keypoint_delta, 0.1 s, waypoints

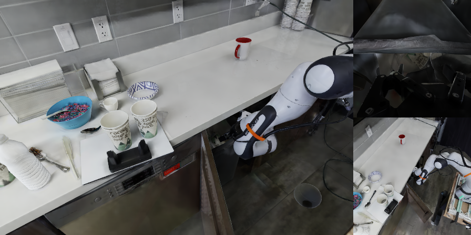R 221 803 756, -31 81 50, -85 0 -52, 88. Camera 517, -4 65 76, 100 7 0

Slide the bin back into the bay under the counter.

R499514513509507494502507489
